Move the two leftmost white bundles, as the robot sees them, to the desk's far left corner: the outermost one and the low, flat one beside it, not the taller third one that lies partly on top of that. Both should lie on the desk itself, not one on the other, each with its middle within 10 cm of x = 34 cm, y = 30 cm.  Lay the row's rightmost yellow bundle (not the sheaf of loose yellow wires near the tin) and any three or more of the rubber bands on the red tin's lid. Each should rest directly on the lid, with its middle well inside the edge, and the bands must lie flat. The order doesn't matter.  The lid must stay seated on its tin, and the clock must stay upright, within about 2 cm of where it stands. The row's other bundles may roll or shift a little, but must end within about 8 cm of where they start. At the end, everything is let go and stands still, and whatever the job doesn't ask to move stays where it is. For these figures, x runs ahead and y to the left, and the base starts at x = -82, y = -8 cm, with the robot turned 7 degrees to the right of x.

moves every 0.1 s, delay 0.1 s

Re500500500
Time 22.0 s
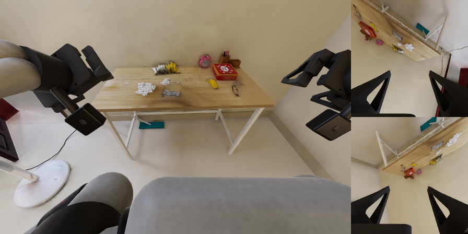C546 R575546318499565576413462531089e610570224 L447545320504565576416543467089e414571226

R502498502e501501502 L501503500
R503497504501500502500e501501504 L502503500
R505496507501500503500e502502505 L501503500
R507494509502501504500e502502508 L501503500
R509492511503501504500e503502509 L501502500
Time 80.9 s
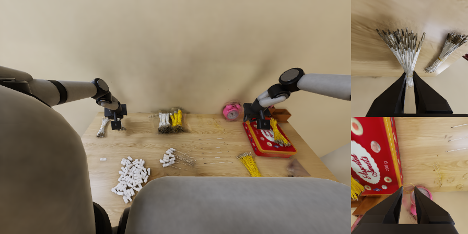C546 R594619358502599513401500511026e608529283 L417629371478595523406485470014e427532291

R524506498 L488511493498504494500
R519508499 L494511495499503495500
R514510499499502501500 L496511497499503496500
R510511497 L498512496499503496500
R508510498 L497509496499502497500
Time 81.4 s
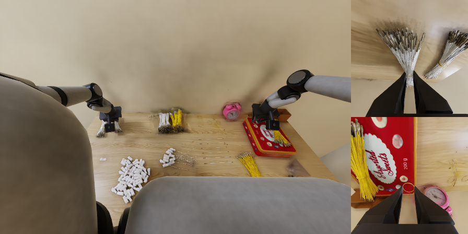C546 R605621359502599513401500514026e609531283 L412633371488596525403495475014e427537292

R505508499 L497508495498502498500
R505508499 L498507496498502498500
R504508499 L499507496499502497500
R505508499 L499507496499502497500
R503507499 L497506495
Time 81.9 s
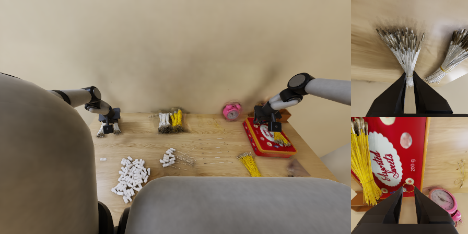C546 R608623358502599513401501514026e609533283 L411636371493596526403499478014e428539293

R501505499 L499504496
R499504499 L501502496
R499503499 L501501496
R499503499 L500501496
R499503499 L500501496
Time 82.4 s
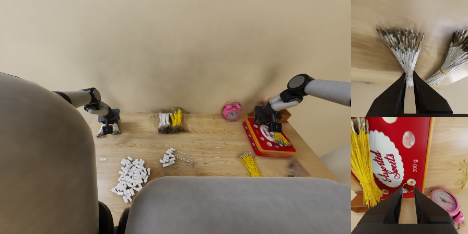C546 R609624359502599513401500514026e609534283 L410637371494596526402500478014e428541294

R499503499 L500501497
R499502499 L500501498
hold
hold
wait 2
R500499500500500500514 L500500499500500500520
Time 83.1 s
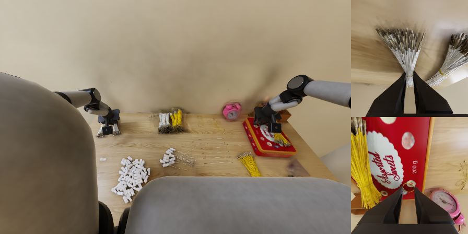C546 R609625358501599512401500514026e609534284 L410638370495597525402500479014e428541294

R500499500501500500513 L500499499500500500520
R500499500501500500509 L500499500500500500513
L500498501
hold
L500498501
hold
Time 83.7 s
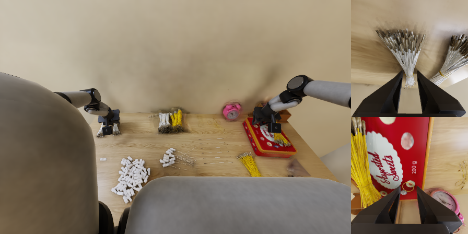C546 R609625358501599512401499514038e609534283 L410638369495597525402500479033e428541294

R488490502 L501493500
R476481504 L500487500
R475479504 L498484500
R473482510501498499500 L498483501
R469491511 L498485500
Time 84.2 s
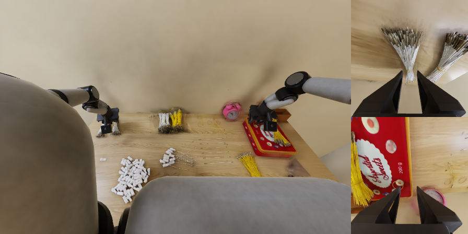C546 R601621358500599512401498514038e608532283 L410634369495597525402500479033e427539293

R462499508 L499485499
R459499508500498500500 L499485498
R461497509501498499500 L498484497
R463495511 L498485496
R462498509500497499500 L497485495
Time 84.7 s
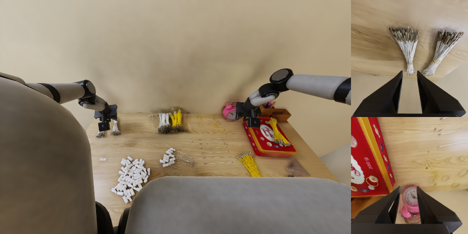C546 R583621362500599512401498513038e605532287 L410628368495597524402500479033e425534290

R463501510 L498486494
R463502510 L498486493
R465505511500498499500 L498487492
R468508513 L498487492
R471510512 L498488492
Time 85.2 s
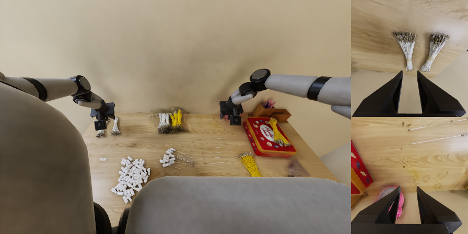C546 R565623367499599512400498508038e599535294 L410622365495597524402500479033e423529286

R480506508 L498491495
R485507506500499499505 L498492496
R488508508500500499505 L499493496
R490508508 L499493497
R489507506 L499494498
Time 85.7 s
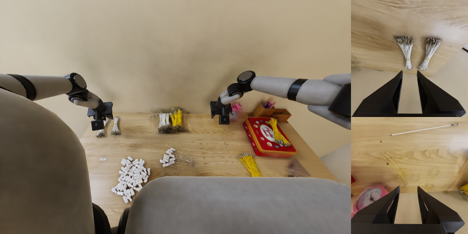C546 R555626370499599512400498507042e593539299 L410619362495597524402500479033e422526283

R493506505 L499495497
R496504505 L499496497
R496504504500500498500 L498496499
R496503505 L499496499
R496503504 L500496498
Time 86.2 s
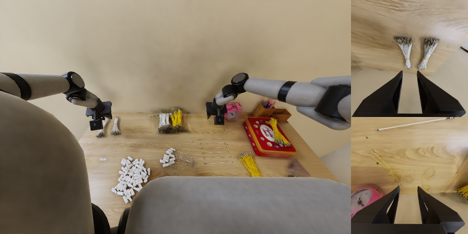C546 R551629372499599512400498507042e590542301 L410618361495597524402500479033e421525281

R497504504 L499496498
R499503502 L498497499
L499498500
R502499501
R502499501
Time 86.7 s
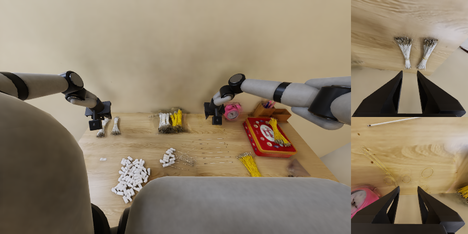C546 R550630373499599512400498507042e589543302 L410617361495597525402500479033e421524281

R502499501
hold
hold
hold
R503511501501499500500
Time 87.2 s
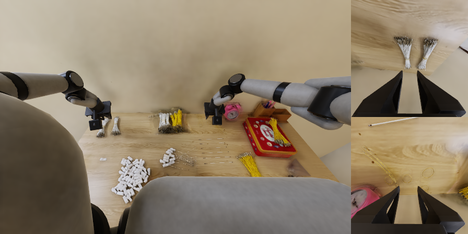C546 R550630373500599512400499507042e588544303 L410617361495597524402500479033e421524281

R505520501
R502520497
R498513496
R496507500
R497505501
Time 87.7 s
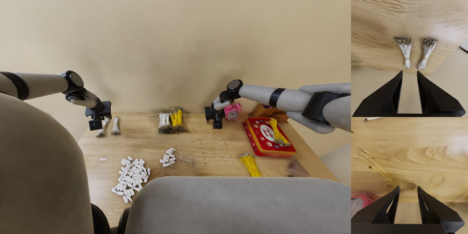C546 R552637373502599512400501506042e588547303 L410617361495597524402500478033e421524281

R498504500
R497504499
R497503500
R497502500500500501495
R498502500500500501495
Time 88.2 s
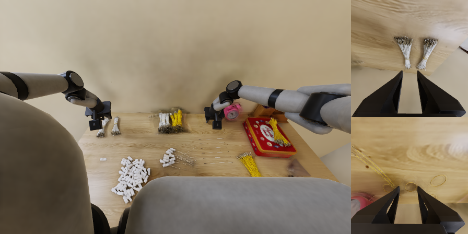C546 R552638374502599512400501506041e587548303 L410617361494597524402500478033e421524281

R498502500500500501490
R499502499500500501490
R499502498500500501490
R498502498499500501490
R497501499500500502490
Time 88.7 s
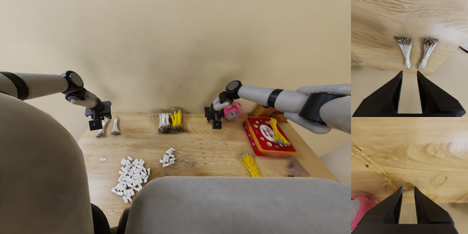C546 R552638374502599513400501506025e587548303 L410617361494597524402500478033e421524281

R497501498500500502490
R497501498500500502495
R497501499500500501495
R497488499500500501495
R498476499500500501505
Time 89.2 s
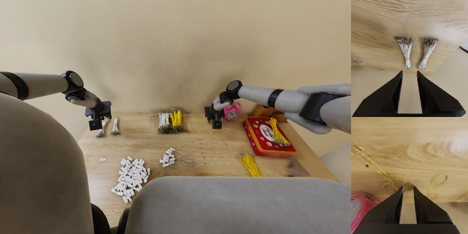C546 R552638374500599513400500507024e587548303 L410617361494597524402500478033e421524281

R500479500
R508486504
R507493502
R504495501
R504495501
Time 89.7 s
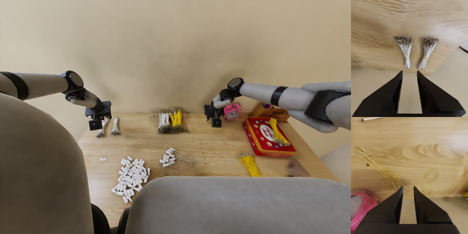C546 R550635374498599513400497507024e588546302 L410617361494597524402500478033e421524281

R504495501
R503495501
R501496501
hold
hold
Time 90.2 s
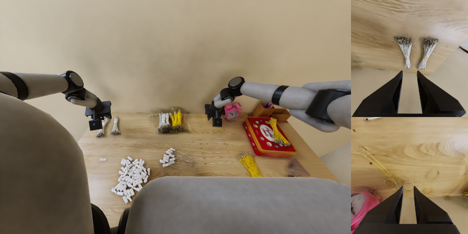C546 R551634374499599513400498507024e590545302 L410617361494597524402500478033e421524281

hold
R516484490
R533470481499501500500
R545470482500503498500
R545479486501504498500
R535486483
R522491488
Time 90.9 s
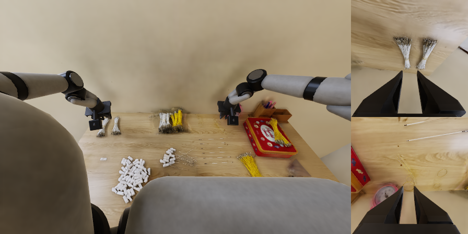C546 R566623366501599513400500509024e599535293 L410617361494597524402500478033e421524281

R521495487500501501500
R527494486
R534496483500502500500
R528497489
R525498488
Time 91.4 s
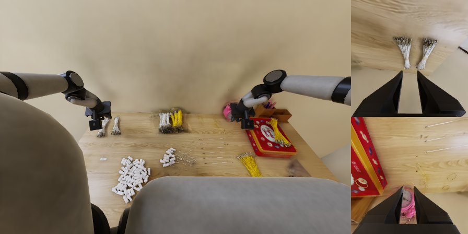C546 R579620359501599512401500511024e606530285 L410617361494597524402500478033e421524281

R526499486
R534500482500501500500
R528501487
R525502486
R525503486499500501500
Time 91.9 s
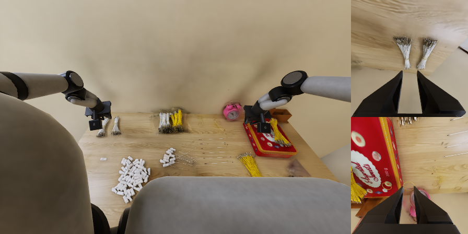C546 R591619354502599513401501513024e610527279 L410617361494597524402500478033e421524281

R529504484
R526504486499502500500
R514503491
R510506495
R510510497
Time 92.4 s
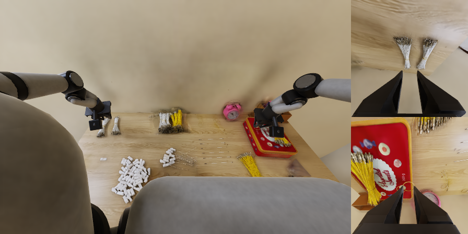C546 R601619349502599513401501513024e612526274 L410617361494597524402500478033e421524281

R510511496
R511510497
R509507498
R509506498
R508506498500501501500
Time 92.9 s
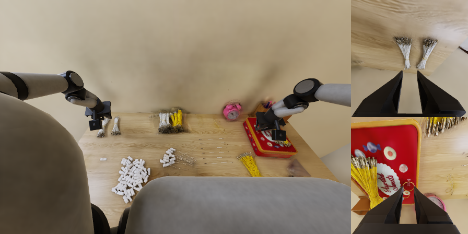C546 R605623347502599512401500512024e612527274 L410617361494597524402500478033e421524281

R509506498
R508505498
R506504499
R504502500
R503501500
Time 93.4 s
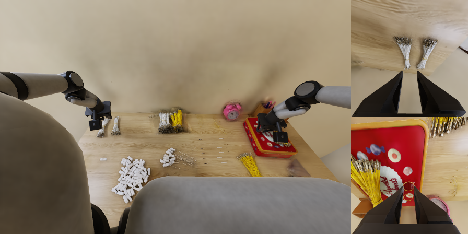C546 R607625346502599512401500513024e613528274 L410617361494597524402500478033e421524281

R501501500
hold
R501502500
R501501499
R501501500
hold
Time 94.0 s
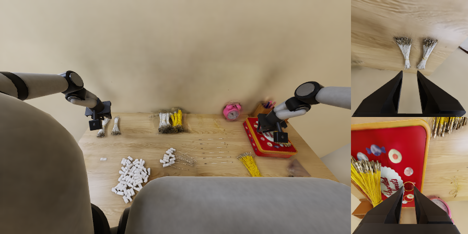C546 R607625346501599512401500513024e613528274 L410617361494597524402500478033e421524281

hold
hold
hold
R500499500500501500514
R500499500500501500513
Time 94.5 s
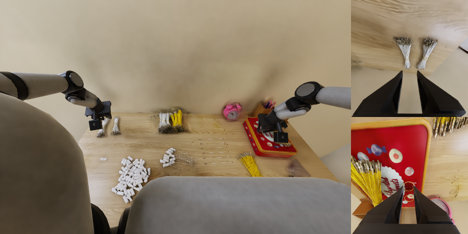C546 R608625346501599512401500513025e613528274 L410617361494597524402500478033e421524281

R500499500500500500509
hold
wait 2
R484488504
R468476508
R459479513501498500500
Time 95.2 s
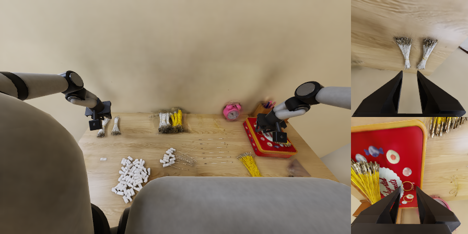C546 R605624346501599511401499515035e613528275 L410617361494597524402500478033e421524281

R459488516501497500500
R461497512
R474499507
R474500507500497500500
R469498510
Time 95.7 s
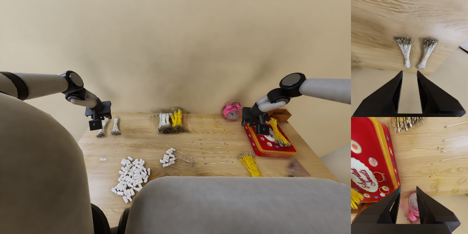C546 R589620352500599511401499513035e610528279 L410617361494597524402500478033e421524281

R461497513
R471497508
R474499508501498499500
R471501509
R461501512500497500500
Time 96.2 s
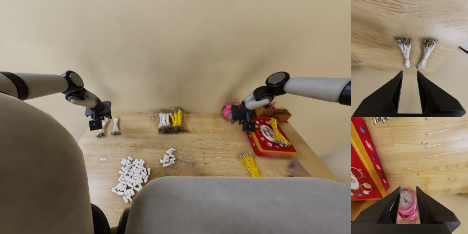C546 R576621356501599512401500512035e606530284 L410617361494597524402500479033e421524281

R472499508
R477501508
R474504510
R463506511
R472502507
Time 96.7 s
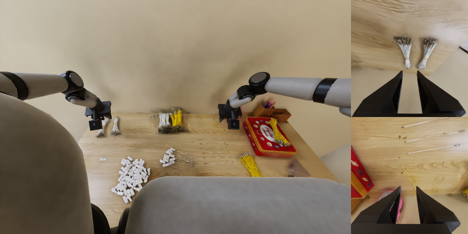C546 R561623361501599512400500510035e601534291 L410617361494597524402500478033e421524281

R476504507500498500507
R475509509500499499507
R467511510500499500505
R472507505
R481506505500499500505
